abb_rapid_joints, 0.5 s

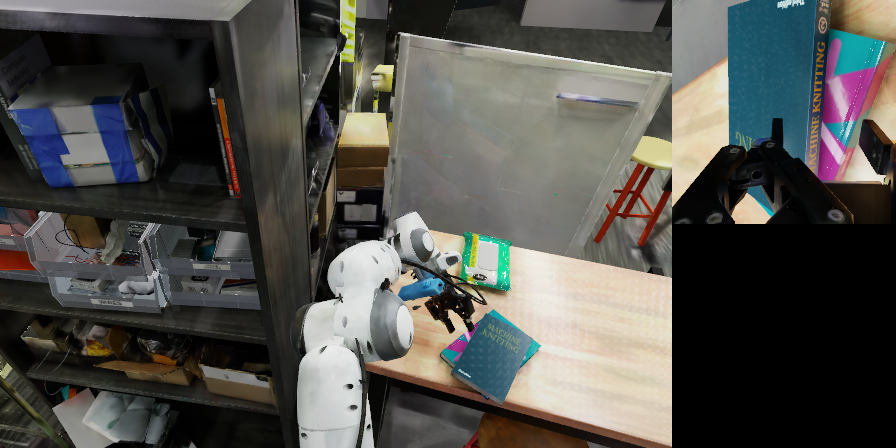R joints 1 49 -34 -79 -14 99 24, 505 -386 68, -61 -40 -68, 47 51 -72, 61. Camera -140 39 1052, 75 -9 -66, -12 -99 0
MoveAbsJ [1.1,49.3,-34.0,-79.4,-13.8,99.4,23.6], vmax, fine, tool0;
g_MoveTo 60.9;

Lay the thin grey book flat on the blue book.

MoveAbsJ [14.5,26.8,-39.0,-96.0,-24.4,98.6,24.9], vmax, fine, tool0;
g_MoveTo 61.4;
